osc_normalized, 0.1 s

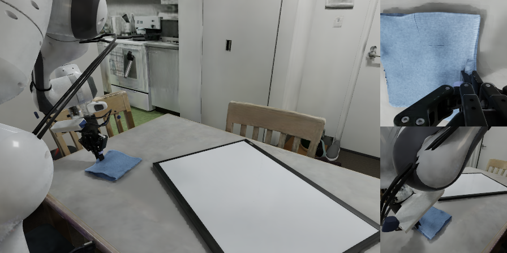R 441 428 25, 6 -25 -97, -24 94 -26, 9. Camera -14 -364 537, 72 56 -41, 62 -79 0

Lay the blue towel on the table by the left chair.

[0.000, -0.002, 0.002, 0.000, 0.000, 0.000, 1.00]
